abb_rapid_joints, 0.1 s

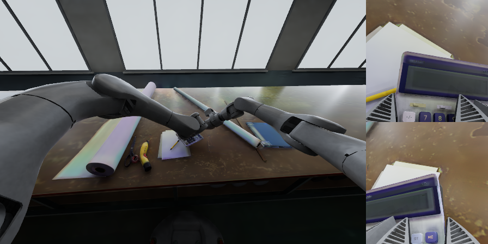R joints 13 -37 -64 -63 76 -57 19, 676 -67 94, 29 59 -75, 49 -77 -42, 49. L joints -44 11 124 -100 -163 -50 60, 626 21 95, 59 15 -79, 54 -81 25, 83. Base. Camera 53 27 639, 81 0 -59, 0 -100 0
T_ROB_R: MoveAbsJ [13.3,-36.6,-64.4,-62.8,75.6,-56.6,19.3], vmax, fine, tool0;
T_ROB_R: g_MoveTo 49.1;
T_ROB_L: MoveAbsJ [-43.6,10.9,123.7,-99.8,-162.9,-50.2,60.0], vmax, fine, tool0;
T_ROB_L: g_MoveTo 82.7;
Set_base [0.0,0.0,0.0];

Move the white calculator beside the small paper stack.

T_ROB_R: g_MoveTo 48.1;
T_ROB_L: g_MoveTo 82.4;
Set_base [0.5,9.9,0.3];
